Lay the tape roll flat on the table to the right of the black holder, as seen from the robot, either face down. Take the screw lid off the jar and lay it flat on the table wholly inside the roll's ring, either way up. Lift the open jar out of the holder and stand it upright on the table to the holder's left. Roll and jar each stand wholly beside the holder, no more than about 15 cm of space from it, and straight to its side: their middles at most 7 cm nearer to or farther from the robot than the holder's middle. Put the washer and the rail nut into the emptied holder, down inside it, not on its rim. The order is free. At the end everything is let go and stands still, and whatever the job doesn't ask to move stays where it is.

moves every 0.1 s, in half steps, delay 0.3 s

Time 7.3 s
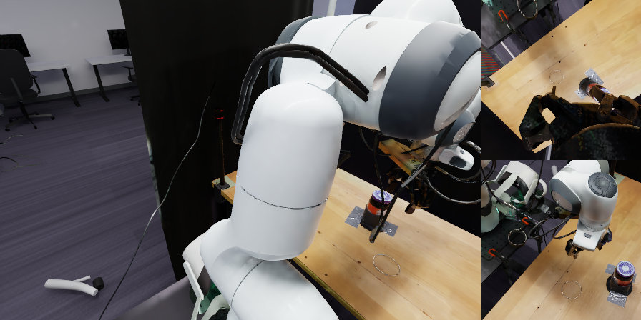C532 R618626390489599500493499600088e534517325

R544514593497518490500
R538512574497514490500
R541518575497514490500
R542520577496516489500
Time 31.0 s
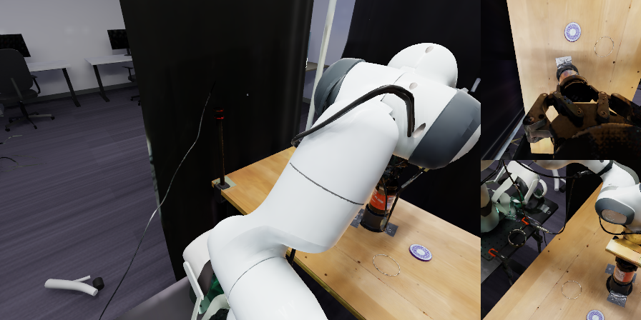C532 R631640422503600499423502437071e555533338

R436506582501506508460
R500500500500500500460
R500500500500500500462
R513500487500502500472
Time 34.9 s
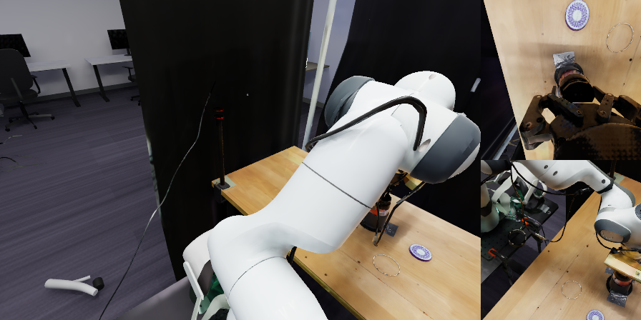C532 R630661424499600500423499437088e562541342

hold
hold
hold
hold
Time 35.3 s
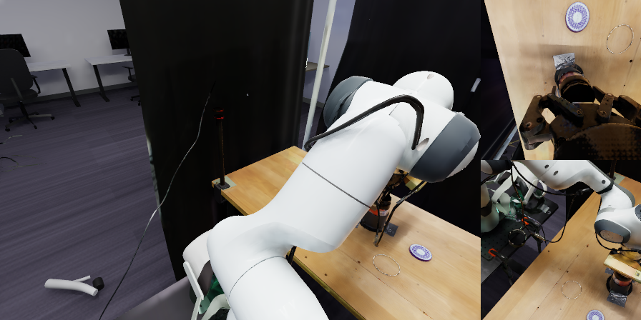C532 R631661423500600500422500437088e562542342

hold
hold
hold
hold
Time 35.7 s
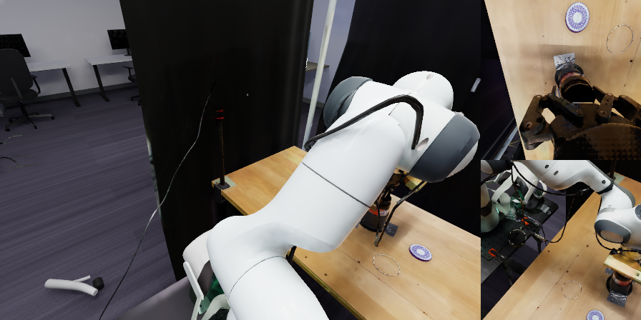C532 R631661423500600500422500437088e562542343

hold
hold
R498500501500500500460
R498500501500500500460
R498500501500500500460
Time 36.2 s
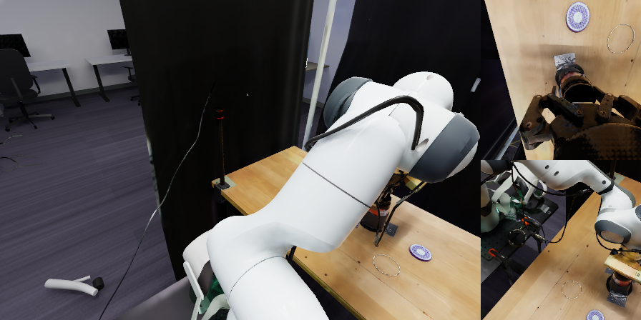C532 R631661424500600500422500438088e562542343

R500500500500500500460
R499500498500500500460
R499500498500500500460
R499500498500500500460
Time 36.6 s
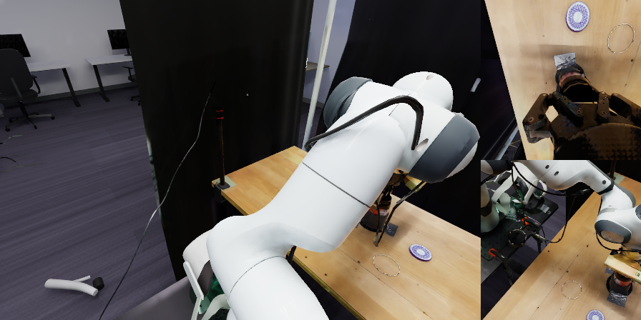C532 R631661424500600500422500438072e562542343

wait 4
R499474498
R499448498
R499416498
R497384499
R498370501
R498370501
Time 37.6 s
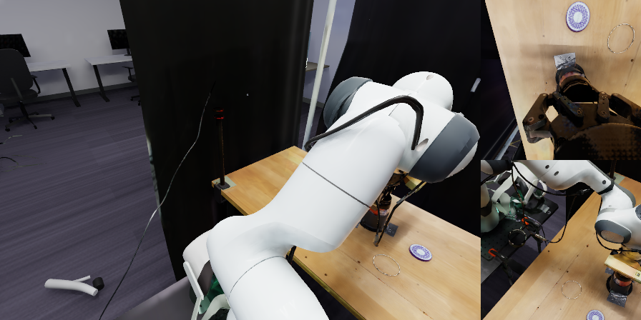C532 R631660424500600500422500438072e561541342

R492382507
R487396513
R467422536
R449444556
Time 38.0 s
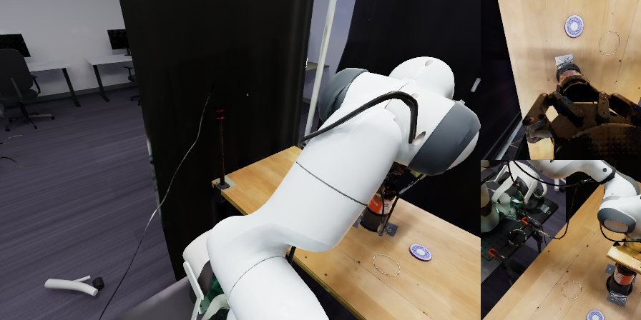C532 R632648424501600498422500438072e558537341

R439462564
R431474573
R432480576
R435484580
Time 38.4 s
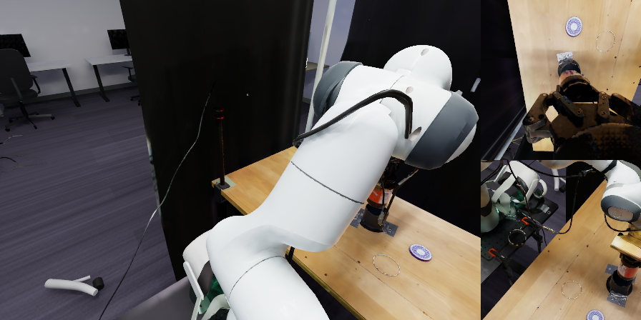C532 R627640429502600499422501437072e555535341

R454484561
R457490562
R458494564
R452498572
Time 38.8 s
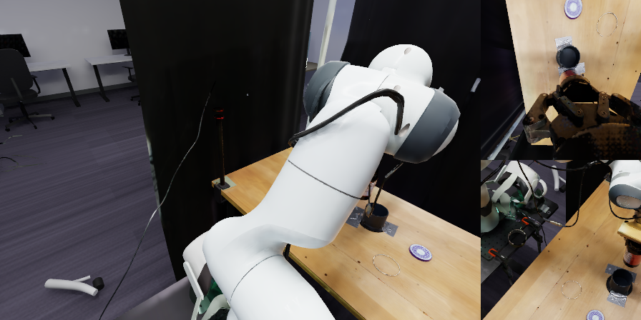C532 R618640439501600500422501437072e553536345

R462494558
R470514550
R479536540
R484550537
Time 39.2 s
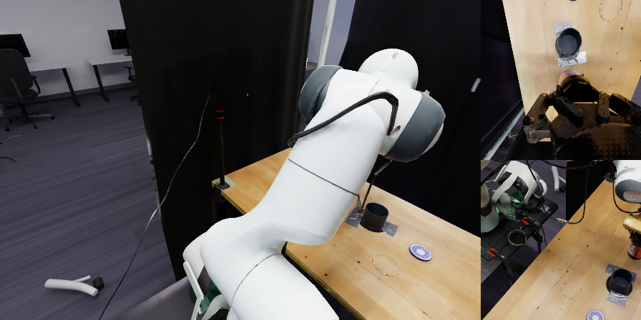C532 R611642447500600500422500438072e553538349

R493540532
R500536527
R509528520
R513524515
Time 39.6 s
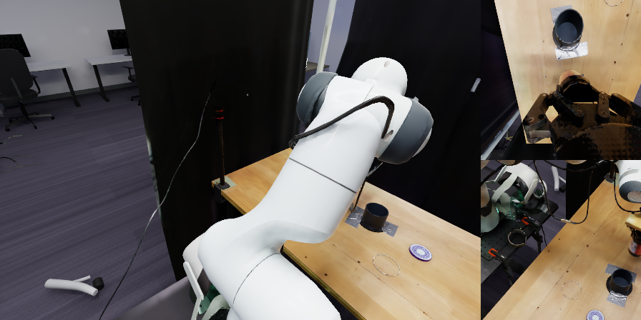C532 R606650452499600499422498438072e553542353

R513518513
R513510513
R511504513
R511500513
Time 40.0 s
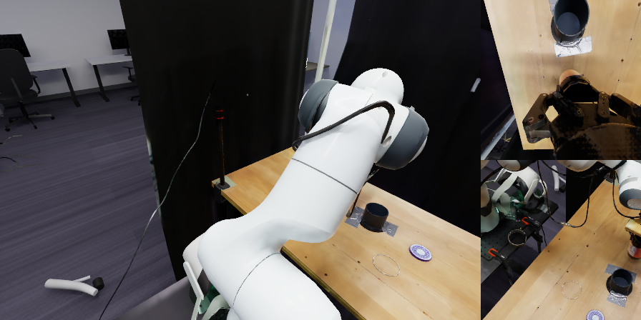C532 R605658453498600499422498438072e555546356

R511498513
R511498513
R511498513
R510504511
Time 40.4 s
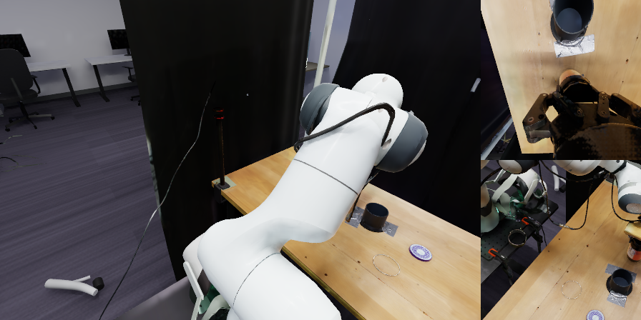C532 R605662453498600499422498438072e556548357

R510504511
R510504511
R509504510
R509504510
R509504510
R509504510
R509504508
R508502504
R507502502
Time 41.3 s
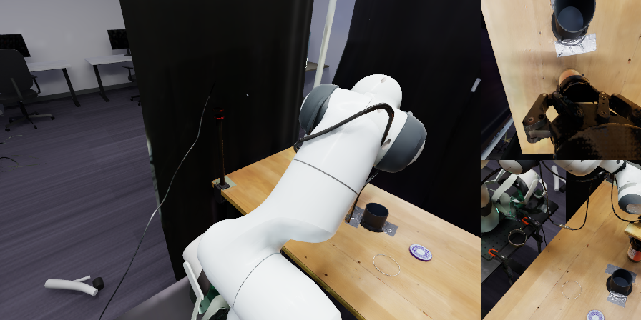C532 R605662454499600499422499438072e556548357

R504502499
R504502499
hold
hold
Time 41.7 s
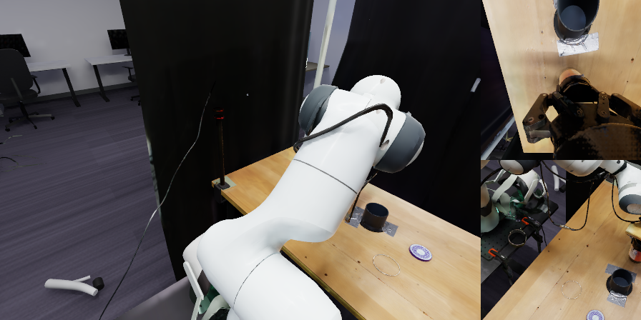C532 R606662455500600500422500438072e556549357

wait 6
R499502498500500500516
R499502498500500500516
R499502498500500500516
R497500499501500502510
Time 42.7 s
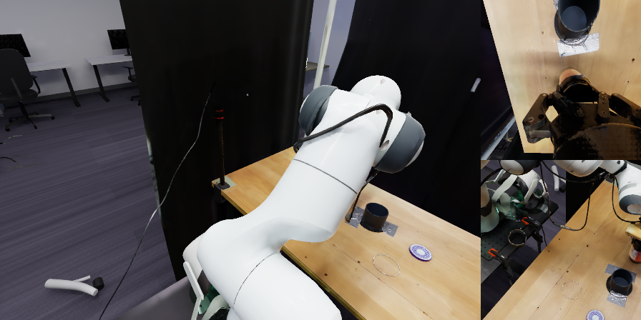C532 R606662455500600500422500438072e556549357

R495492504
R494488506
R494488506
R492490502
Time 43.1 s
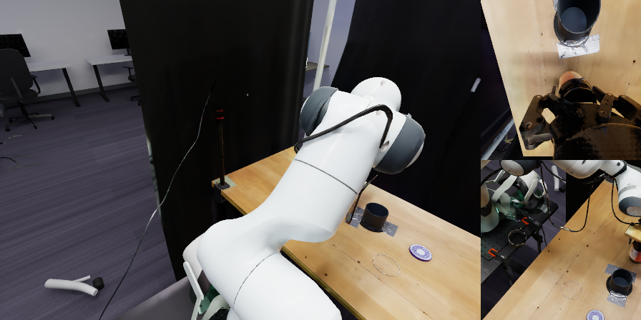C532 R607664454500600499422500438088e556550358

R492492501
R493494498
R494494496
R496466495
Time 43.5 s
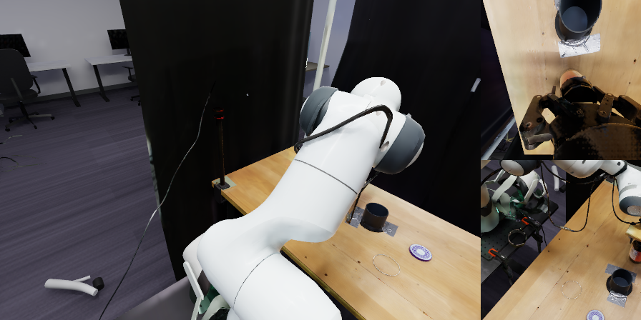C532 R607663455500600500422500438088e556550358

R496440495
R492406488
R489382480
R478406452495510504500
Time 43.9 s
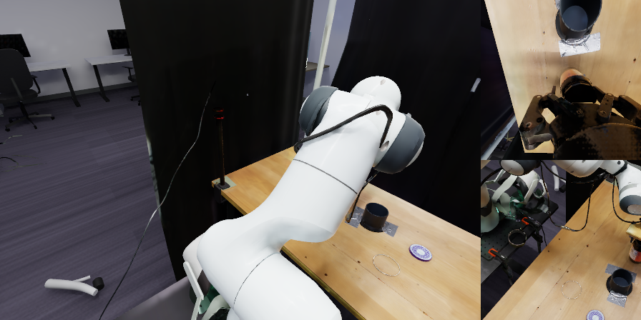C532 R607662456500600501422501438088e555549357

R467438424491520505500
R461474410489526504500
R454500395487530504460
R450512390487532504460
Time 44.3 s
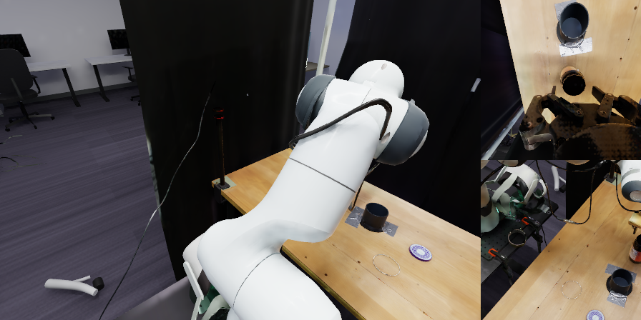C532 R606647455501600501421501439088e552542354

R451516386486534502460
R462510407490530501460
R464508409492530501465
R462508409494532500475
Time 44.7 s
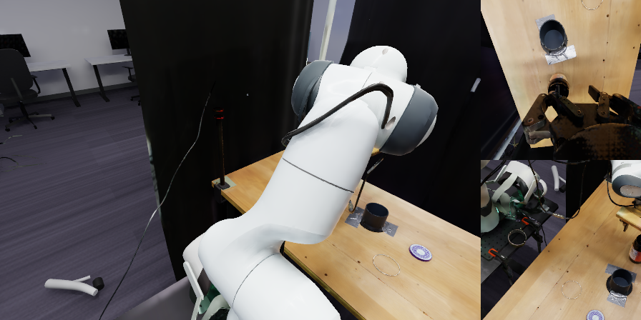C532 R600646441498600494413495451065e548534348

R460512402493534498485
R467510418495528497495
R466508414495528497500
R463508411493532498500
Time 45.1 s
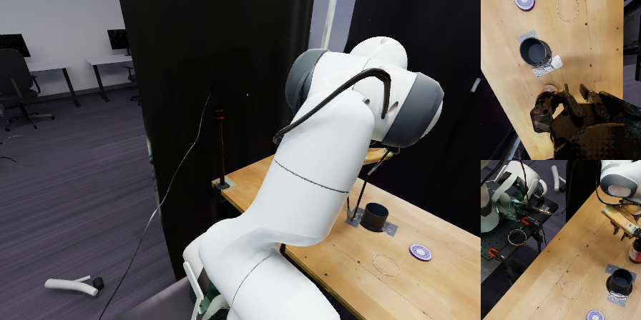C532 R596647431496599490408492461033e545530344

R461510403493534498500
R468508420496528499500
R467508418496530499500
R466508414495532497500
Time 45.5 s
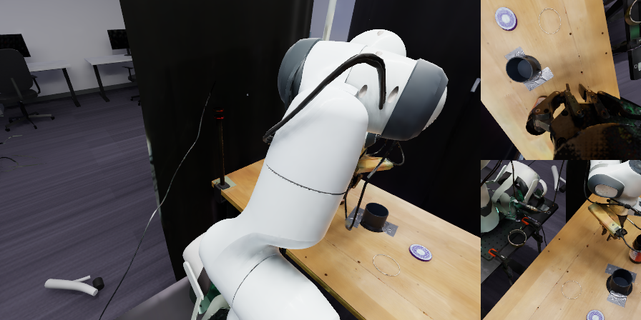C532 R591649420495599486404491473030e541525340

R461510405493534498500
R469506422495528497500
R466506421495528497500
R465506419495530497500
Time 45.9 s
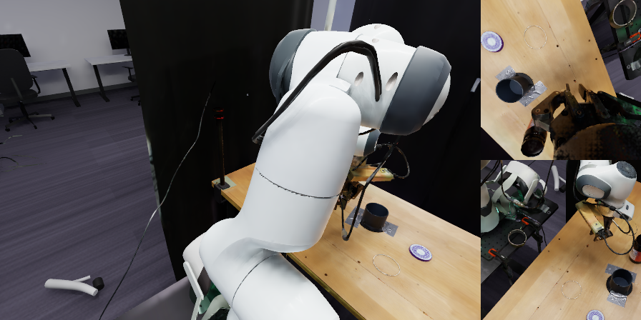C532 R586651408492598483402489486030e537521335

R461508410493534498500
R469506424495528497500
R469506422495530497500
R465508419495532497500
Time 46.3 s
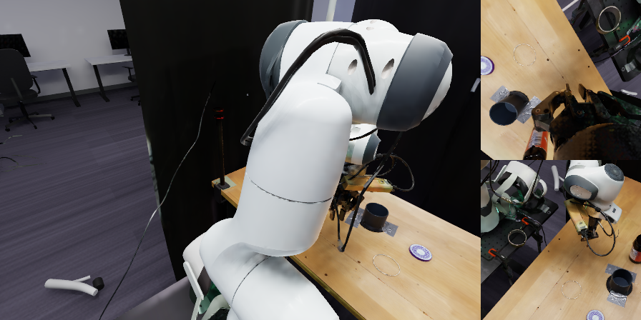C532 R581653397489597480401489498030e533518331

R462510409493534498500
R470506426495528497500
R469506424495528497500
R467506422495532497500
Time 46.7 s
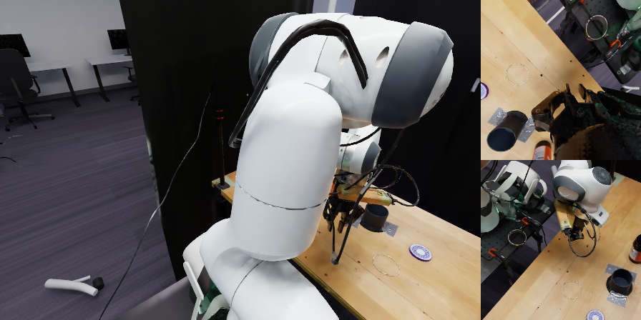C532 R576654386486596477401488511030e529516327

R464508413494534496500
R470506428496528495500
R470506426494528496500
R467506422495532497500
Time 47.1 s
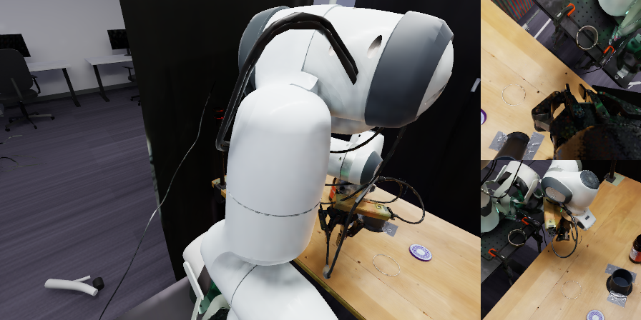C532 R571656375482595475404489524030e525514323

R464510413493534498500
R470508428495528497500
R470512428494530496500
R466516427494534496500
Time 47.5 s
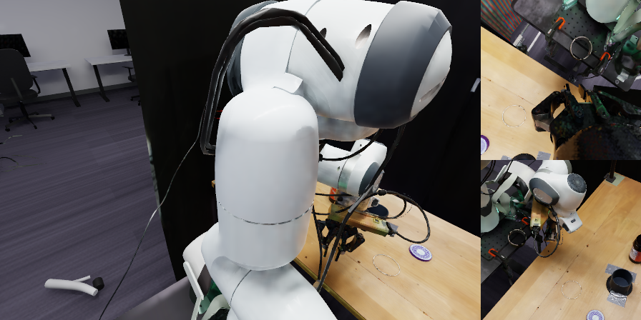C532 R566658364479594473407490536030e521513319

R461522418492536496500
R461528418495532497500
R465530425497526497500
R475522449499518496500
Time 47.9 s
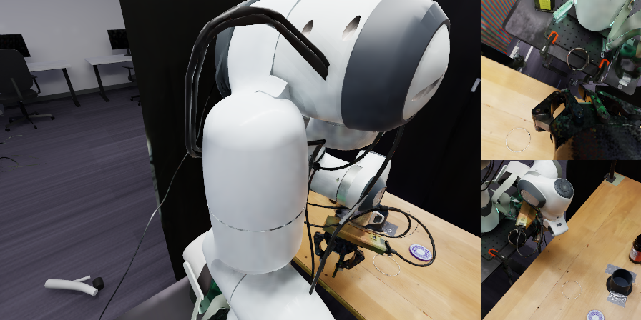C532 R562660353475593472413491548030e518512316

R480522458499512496500
R483522466501508496500
R485524465501506496500
R491518471501506496500
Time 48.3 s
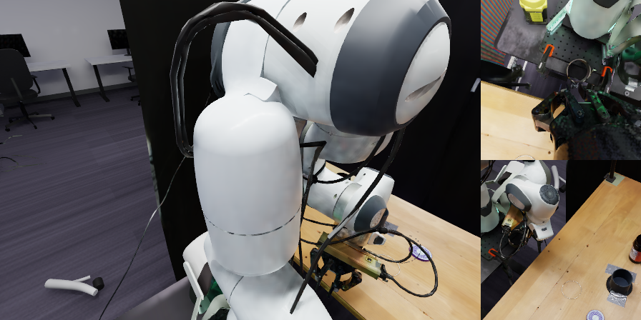C532 R556665343472592473418492557030e517511314

R493516473499504496500
R497516478
R500516479
R502518479
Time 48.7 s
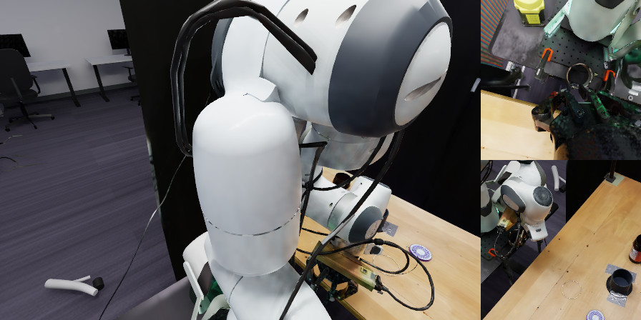C532 R553668339472592473419492558030e517511314

R501518477
R501520477
R502518479
R503516482
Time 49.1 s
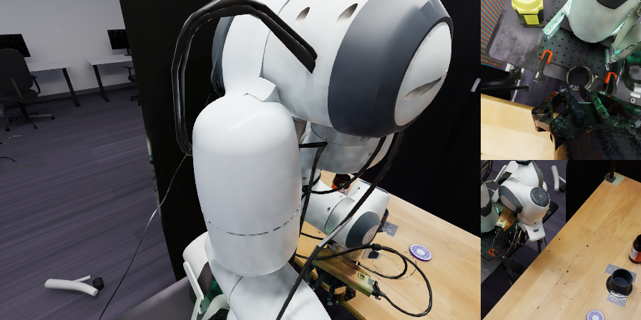C532 R552669338472592474419492559030e517511314

R506512487
R507508489
R508508491
R508506491
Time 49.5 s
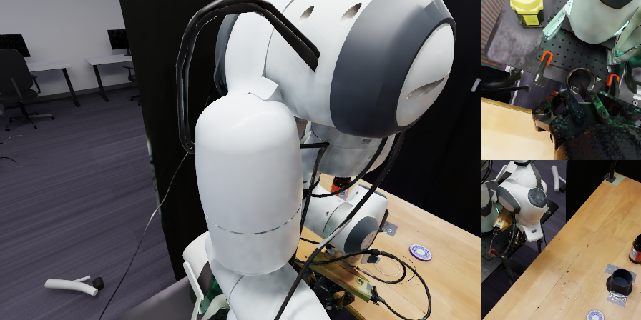C532 R551671336472592474419492559030e518511314

R506506492
R504504494
R501504497
hold
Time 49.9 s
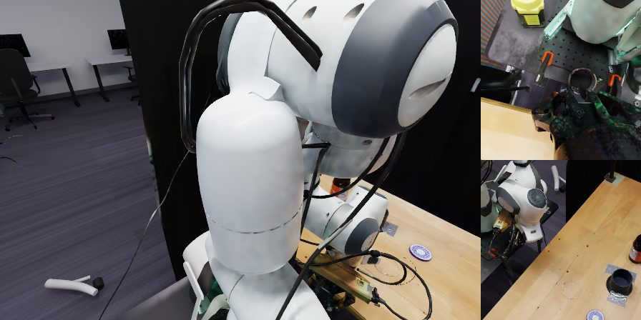C532 R552671335473592474419493559030e518511314

hold
hold
hold
hold
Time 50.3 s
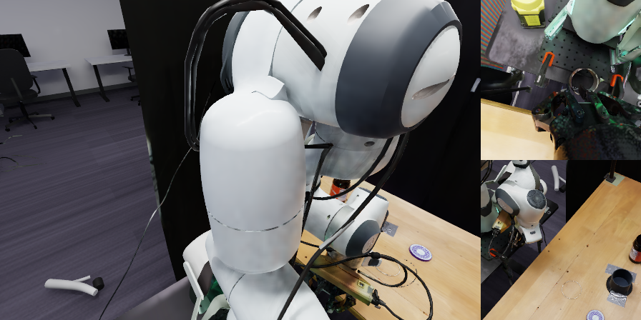C532 R552672335473592473420494559030e519512315

R498512494497500503500
R494522489494500506500
R494528487492500509500
R494530489492500509500
R498530492494500508500
R498528494496500506500
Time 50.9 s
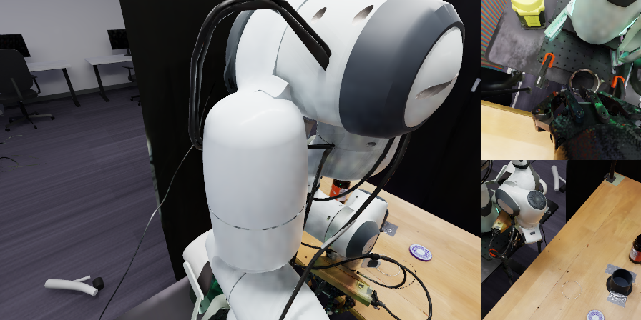C532 R551673333472592472420494559030e521512315

R501522497
R501518497
R501518497
R501518496
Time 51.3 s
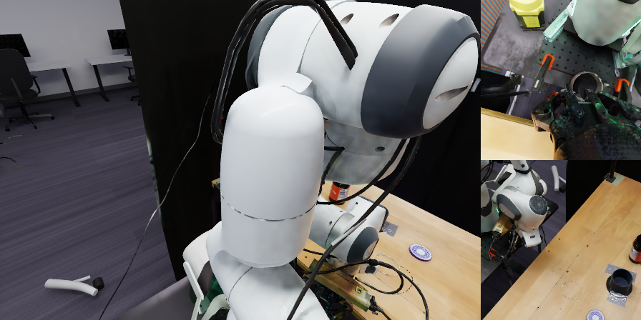C532 R550677332469590469420493559030e527513319

R499518496
R499512498
R502508499
R502504499
